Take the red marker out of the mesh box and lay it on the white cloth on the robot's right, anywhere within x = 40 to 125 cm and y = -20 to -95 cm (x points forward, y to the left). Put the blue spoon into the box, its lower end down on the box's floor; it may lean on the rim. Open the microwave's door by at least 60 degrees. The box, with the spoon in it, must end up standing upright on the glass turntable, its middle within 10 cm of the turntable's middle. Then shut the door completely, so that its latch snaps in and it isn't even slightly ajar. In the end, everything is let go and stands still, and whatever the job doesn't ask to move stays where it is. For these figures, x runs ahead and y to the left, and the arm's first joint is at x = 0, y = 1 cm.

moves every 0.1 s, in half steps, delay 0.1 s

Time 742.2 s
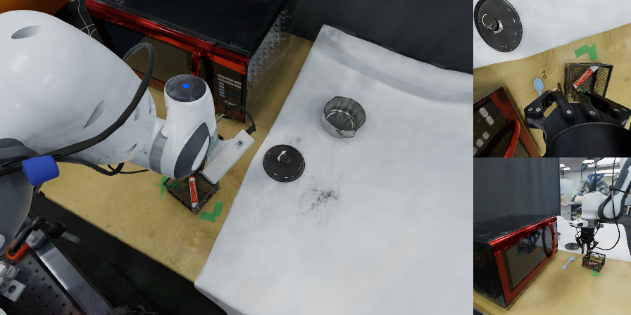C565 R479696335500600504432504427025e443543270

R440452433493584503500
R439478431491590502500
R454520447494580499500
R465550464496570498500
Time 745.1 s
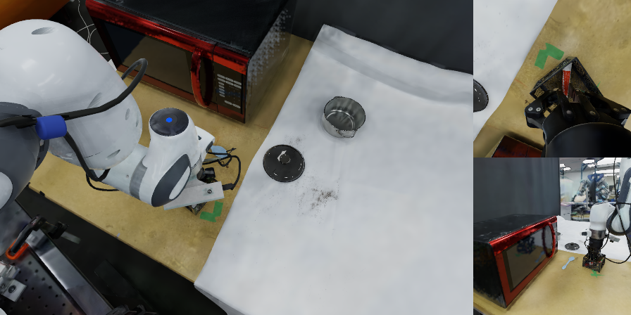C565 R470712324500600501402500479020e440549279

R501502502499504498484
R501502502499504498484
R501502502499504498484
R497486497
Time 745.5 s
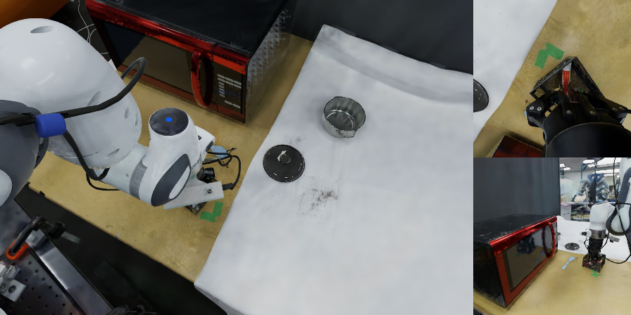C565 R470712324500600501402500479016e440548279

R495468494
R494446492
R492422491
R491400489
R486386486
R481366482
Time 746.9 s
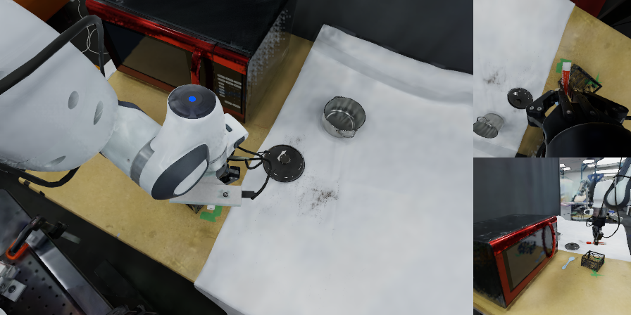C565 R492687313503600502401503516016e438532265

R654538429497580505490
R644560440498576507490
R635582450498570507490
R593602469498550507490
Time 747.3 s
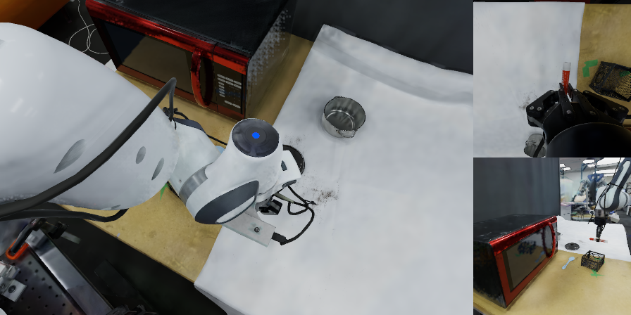C565 R515694301504600501415503552016e447543263

R558614486498532507490
R526596500499518506490
R512572508499510506490
R510538510501506504490
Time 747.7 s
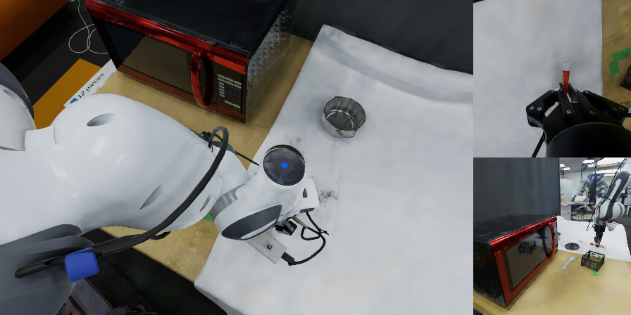C565 R521711298502600499422502562016e453556264

R510516510
R509500508
R502500506
R498500504
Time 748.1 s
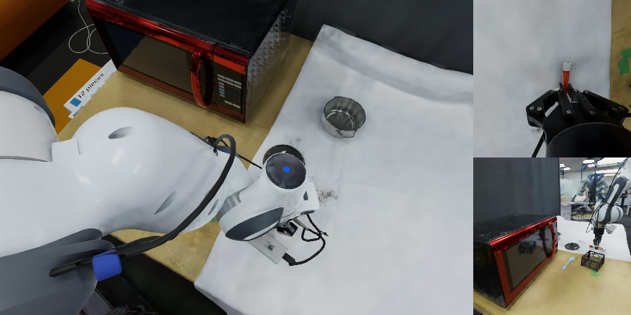C565 R522712298502600500422502562016e454560264

R498500504
R497500503
R495500504
R494500502
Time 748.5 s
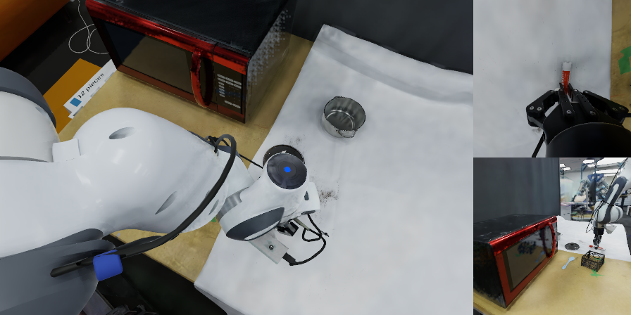C565 R523712299502600500422502563016e454560264

R494500502
R494500502
R494500502
R494500502
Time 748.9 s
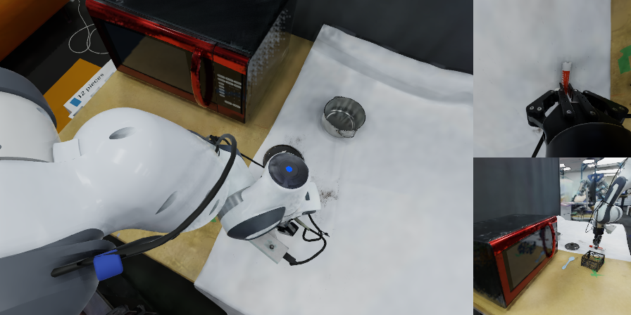C565 R523712299501600500423501563016e454561264

R496500501
R496500501
hold
hold
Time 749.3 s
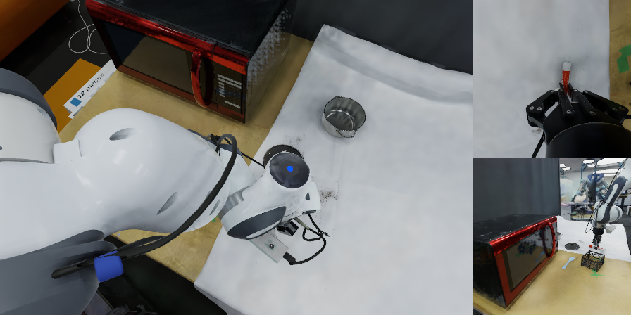C565 R522713299501600500423501564016e454561264

hold
hold
R499498498500500500514
R500498497500500500514
R500496497500500500514
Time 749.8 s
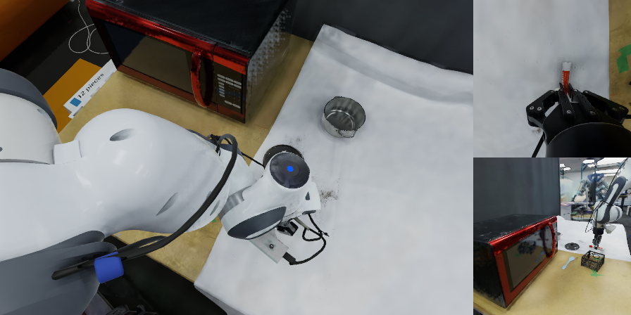C565 R522713299501600500423500564024e454561264

R502496499500500500507
R502470499
R502444499
R492410512502490499500
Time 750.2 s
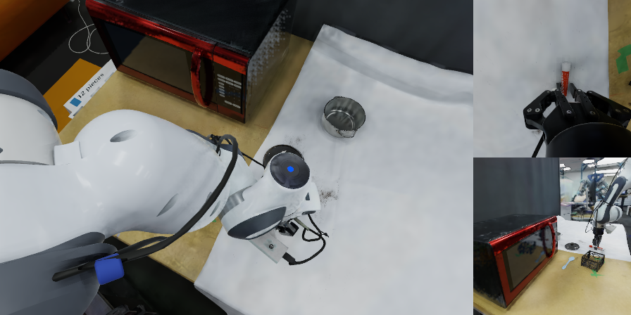C565 R522712299500600500423500564030e454559264

R483378524502478499500
R461388550504452502500
R437412569504430502500
R425442582507414502500
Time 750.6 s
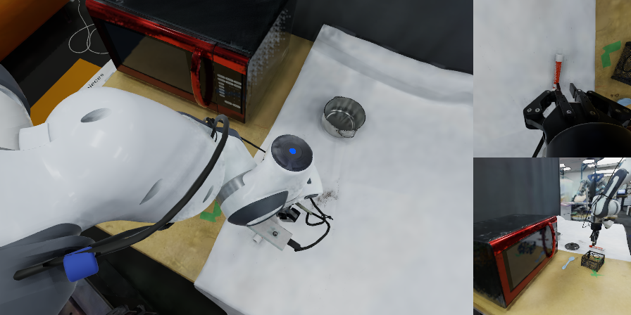C565 R519701309499600503414497551030e452554264

R420464585508406501500
R421476587510404500500
R424480587512404498500
R424486590513404497500
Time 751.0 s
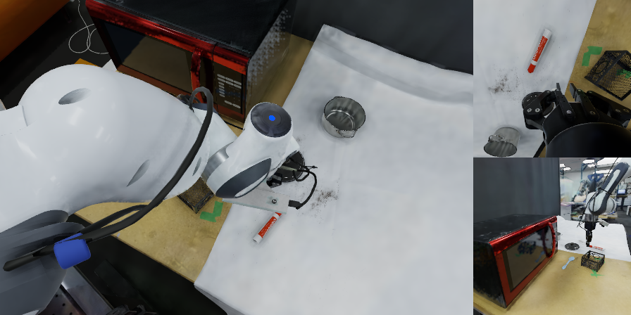C565 R506699325494600508400494507030e451551264

R425494594515402496500
R422504597516402495500
R420510601518404493500
R421516603521404494500
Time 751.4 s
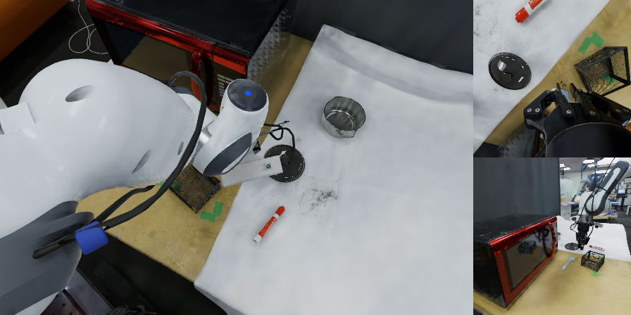C565 R492699342489599512408495460030e451554266

R423520609522406492500
R440530595521416494500
R455540578519428495500
R479550550513450494500
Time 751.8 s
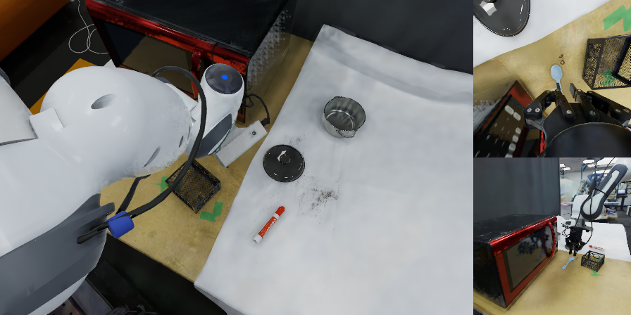C565 R480701355484597516429500429030e452559268

R495556532509466495500
R507550518506480495500
R509540514503486495500
R510526512502490493500
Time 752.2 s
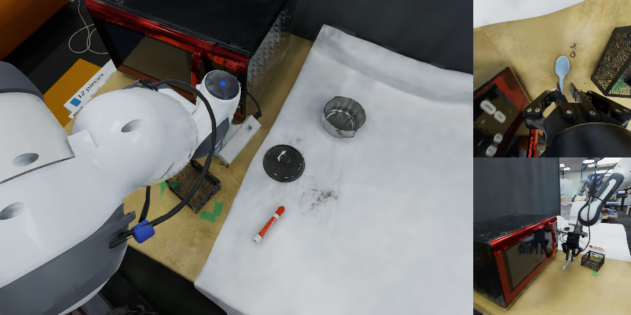C565 R476710359480596518441503420030e454568269

R510516512502492493500
R510506512501492492500
R510502512501492492500
R509500511501492492500
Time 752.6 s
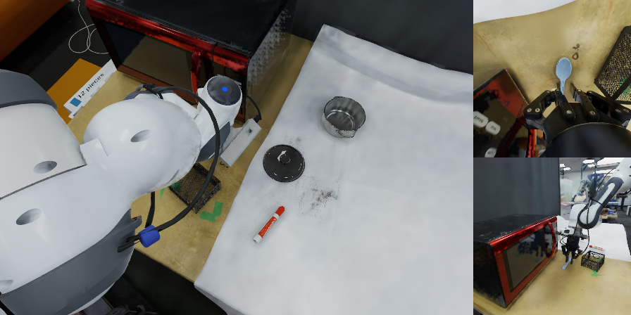C565 R476712360480596519441503420030e454571269

R509498508501492492500
R509498508501492492500
R508498507501492492500
R508498507499494493500
